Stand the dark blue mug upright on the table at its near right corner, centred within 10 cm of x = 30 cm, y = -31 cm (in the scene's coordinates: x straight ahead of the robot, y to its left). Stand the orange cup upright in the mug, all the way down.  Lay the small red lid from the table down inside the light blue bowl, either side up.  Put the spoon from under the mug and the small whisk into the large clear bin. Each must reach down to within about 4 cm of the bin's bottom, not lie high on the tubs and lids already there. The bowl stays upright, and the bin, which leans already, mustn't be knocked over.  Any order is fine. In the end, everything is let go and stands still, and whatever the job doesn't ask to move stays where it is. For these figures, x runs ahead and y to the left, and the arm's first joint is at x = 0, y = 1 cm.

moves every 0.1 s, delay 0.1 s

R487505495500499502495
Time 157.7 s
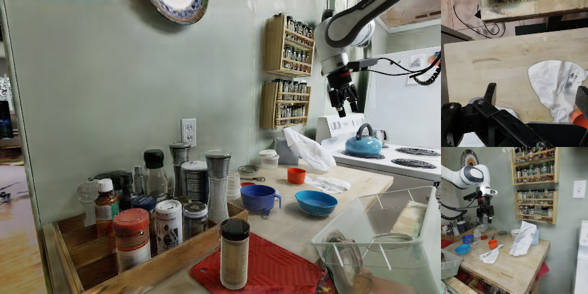C511 R624511453531594488420520444088e664413363

R474511490500497503495
R472512489500497504500
R465515487500497505494
R461516487500498506494
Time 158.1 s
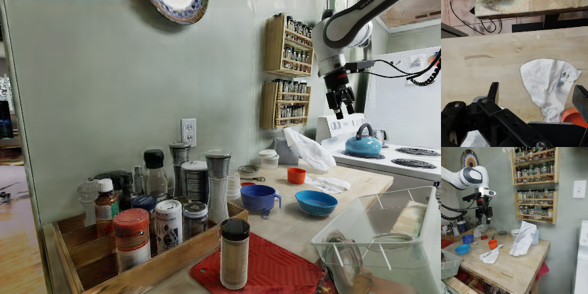C511 R618513450530595489422517440082e663413364

R457518485500498506495
R466515489500498505500
R465515488500498505493
R462516487500498506493
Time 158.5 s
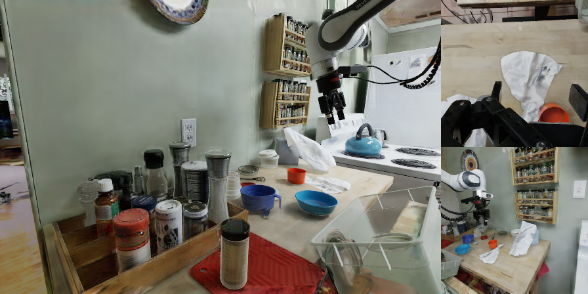C511 R607517446526596489424513437076e662413365

R457518485500498507494
R466514488501499505500
R465515488501499505493
R462516487500498506493
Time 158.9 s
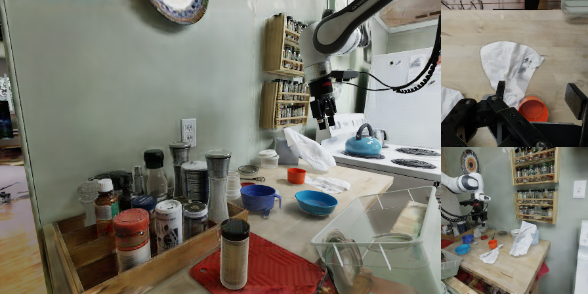C511 R596522441521597490426509434066e659413367

R457518485500498506495
R466514488500499505500
R464515488500499505494
R462515487500498506494
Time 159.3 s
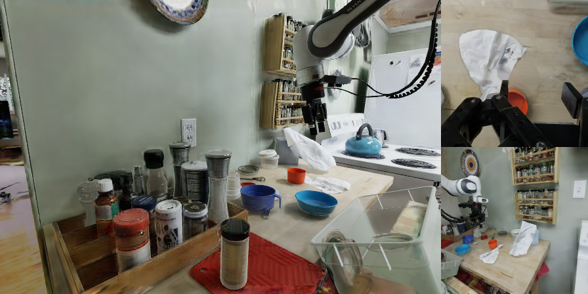C511 R587526438517598490427506431063e657413370

R456517485500498507493
R464514488500499505500
R463514488500499505493
R461514488499498505493
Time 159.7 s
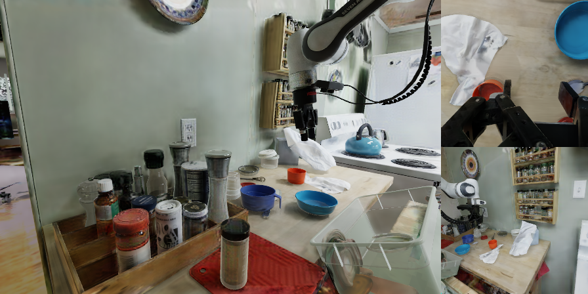C511 R576531433512599490430502428053e653413372

R455515487499498506493
R462512490499499505500
R460513490499499505494
R458514489499498506493
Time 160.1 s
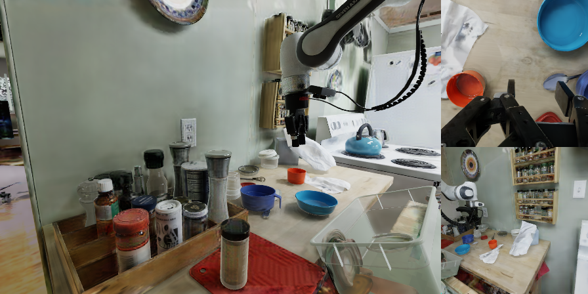C511 R567535429509599490433499426048e649413375

R452516487499498507495
R461513489499498505500
R462517489499498505494
R462520490499498506493
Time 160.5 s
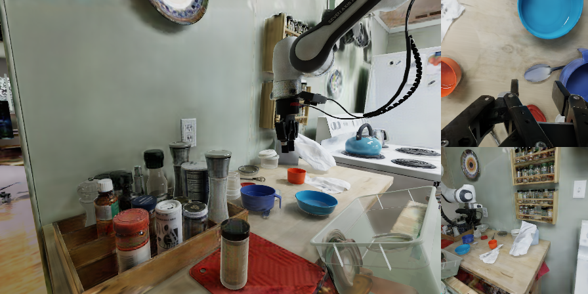C511 R556540425504599490436495423041e643415379

R462522489499498506494
R466520490499498506500
R473520492499499504500
R479519495499500503500
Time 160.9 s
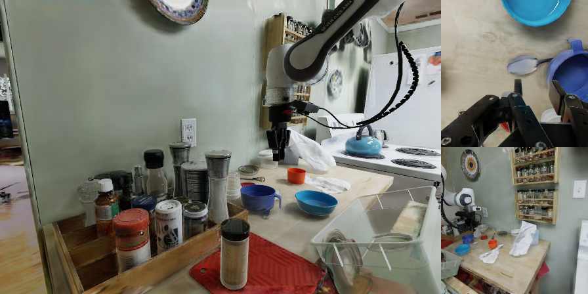C511 R549546422500599490438492422036e638416382

R483517497
R486515498
R487512498
R488510498
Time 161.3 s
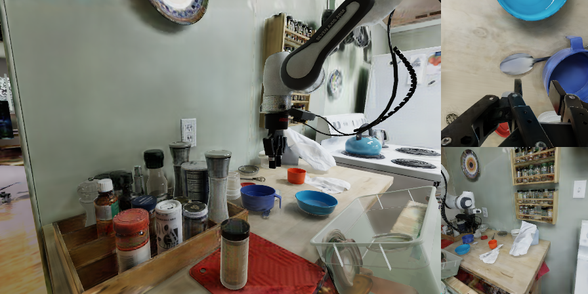C511 R547551421500599489439491421036e634417384

R488508498
R488508498
R488508498
R489506499
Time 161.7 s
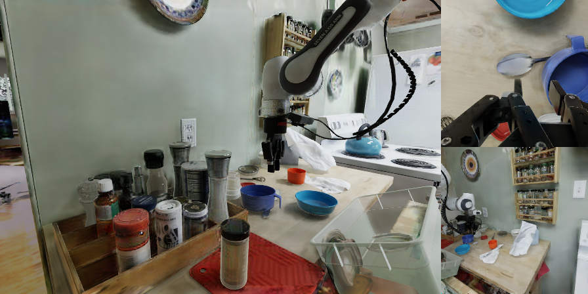C511 R546554420500599489439491421036e632418386

R491503499
R492501500
R492499500
R492498501
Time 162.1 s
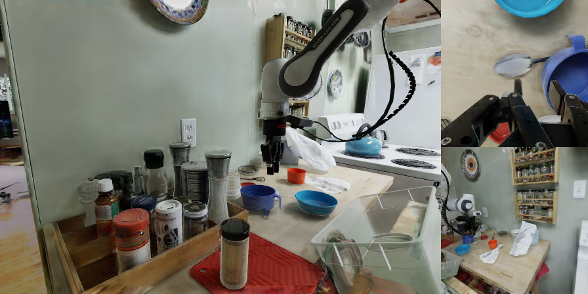C511 R546555420500599489439491421036e631419386

R492499501
R494499500
R496500500
R498501500
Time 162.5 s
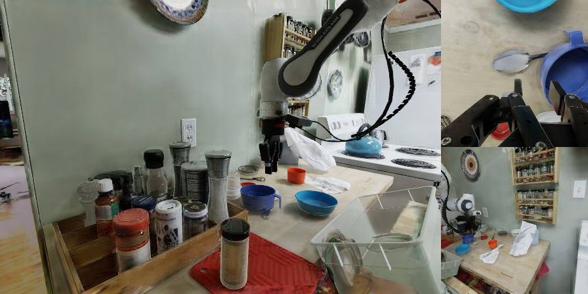C511 R544555420499599489438490422036e631419386

hold
hold
hold
hold
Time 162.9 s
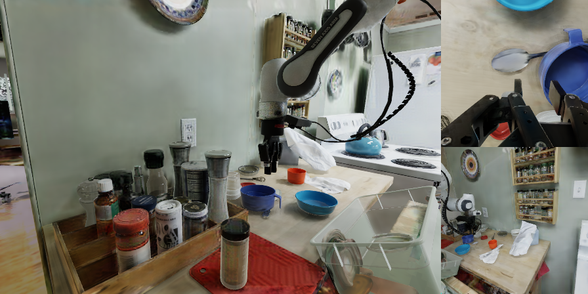C511 R543555419498599489438490422036e630419387

hold
R493504495
R486508490499500501500
R485516489
R488522490
R493525494
R496523497
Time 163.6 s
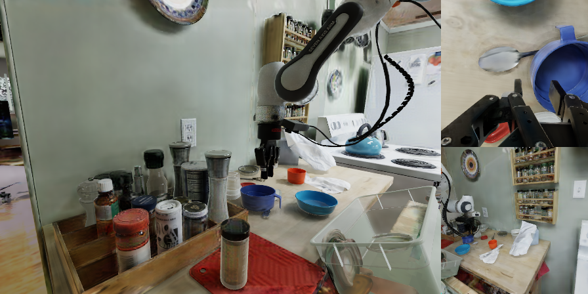C511 R540561416497599488438489422036e626421389

R498519498
R498512499
R499509500
R499508500
